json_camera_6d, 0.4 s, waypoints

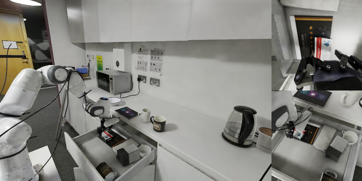R -266 387 1162, -4 95 30, -65 20 -73, 88. Camera 578, 2 -95 -30
{"arm": {"position": [-0.266, 0.387, 1.162], "rotation": [0.755, 0.228, -0.615, -0.655, 0.205, -0.728], "gripper": 0.088}}

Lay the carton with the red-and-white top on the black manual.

{"arm": {"position": [-0.261, 0.411, 1.173], "rotation": [0.730, 0.220, -0.648, -0.684, 0.208, -0.700], "gripper": 0.087}}
